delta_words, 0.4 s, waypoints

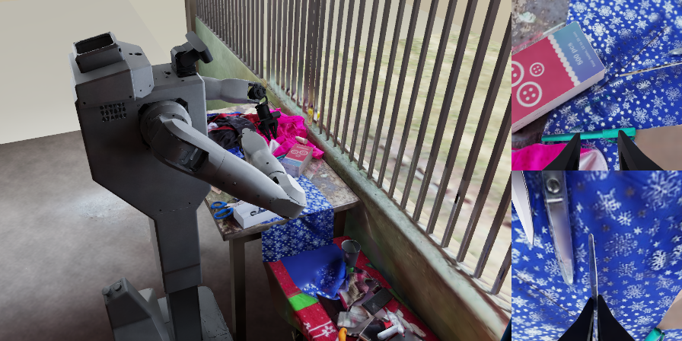R -1 1196 1701, 14 98 14, -70 0 72, 3. L 74 1108 1880, 32 81 -49, -84 0 -54, 29. Camera 1437, 0 56 83, 100 0 0

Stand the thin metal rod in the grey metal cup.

R right 5 up 30 away 2 tipaway 0 close 3 L right 0 tipaway 0 close 1
